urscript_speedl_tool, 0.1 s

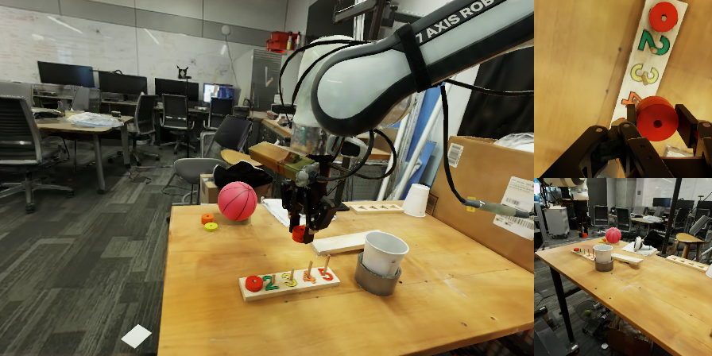R 97 260 459, 1 100 1, -56 0 83, 36. Camera 387, 3 32 95, 99 -11 0

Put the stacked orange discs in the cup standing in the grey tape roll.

speedl(in_tool([-0.122, -0.050, -0.039, 0.00, 0.00, 0.00]), a=5)
rq_move(255)
